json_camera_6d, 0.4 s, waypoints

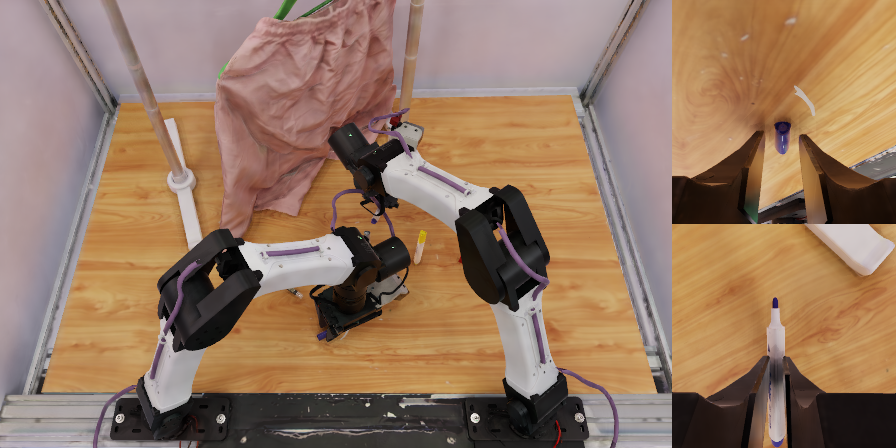R 103 -61 1077, 30 -10 95, 89 38 -25, 12. L -10 195 998, -2 55 83, 46 74 -48, 28. Camera 979, -3 -50 -86
{"right": {"position": [0.103, -0.061, 1.077], "rotation": [0.331, -0.921, -0.207, 0.893, 0.376, -0.246], "gripper": 0.012}, "left": {"position": [-0.010, 0.195, 0.998], "rotation": [0.886, -0.376, 0.270, 0.463, 0.743, -0.483], "gripper": 0.028}}

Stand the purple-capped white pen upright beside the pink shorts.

{"right": {"position": [0.103, -0.062, 1.076], "rotation": [0.331, -0.921, -0.208, 0.893, 0.377, -0.246], "gripper": 0.000}, "left": {"position": [-0.012, 0.198, 1.000], "rotation": [0.885, -0.371, 0.282, 0.465, 0.737, -0.490], "gripper": 0.028}}
